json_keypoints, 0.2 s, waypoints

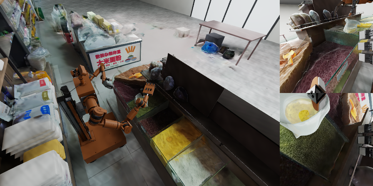R 703 -166 319, -4 14 -99, -99 12 6, 114, tips -129 -30 147, -225 -161 112, -204 -195 108, -177 -221 95. L 430 437 202, 93 2 -38, 14 -95 29, 121, tips -132 38 143, -216 178 107, -191 209 105, -161 233 94. Base. Head 0 41. Camera 25 -1209 1517, 35 63 -69, 87 -49 0
{"right": {"points": [708.2, -183.3, 438.0, 769.2, -174.2, 315.2, 636.4, -158.6, 323.5], "thumb": [-128.9, -29.9, 147.3], "index": [-225.0, -161.4, 112.2], "middle": [-203.7, -194.9, 108.1], "ring": [-176.7, -221.4, 94.6]}, "left": {"points": [318.9, 435.2, 247.5, 439.5, 370.5, 222.2, 420.4, 504.2, 181.9], "thumb": [-131.5, 37.6, 143.1], "index": [-216.4, 177.8, 106.6], "middle": [-191.2, 208.6, 105.1], "ring": [-161.3, 232.7, 93.6]}, "base": [0.0, 0.0, 0.000], "head": [0.000, 0.717]}

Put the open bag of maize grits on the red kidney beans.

{"right": {"points": [699.6, -167.4, 435.9, 755.9, -153.5, 311.3, 622.5, -148.2, 323.7], "thumb": [-128.9, -30.0, 147.2], "index": [-225.3, -161.7, 111.9], "middle": [-202.9, -194.4, 108.8], "ring": [-176.4, -221.2, 94.8]}, "left": {"points": [318.9, 435.2, 247.6, 439.5, 370.5, 222.1, 420.3, 504.3, 181.8], "index": [-215.8, 177.4, 107.1], "middle": [-190.6, 208.1, 105.7], "ring": [-160.4, 232.0, 94.5]}}
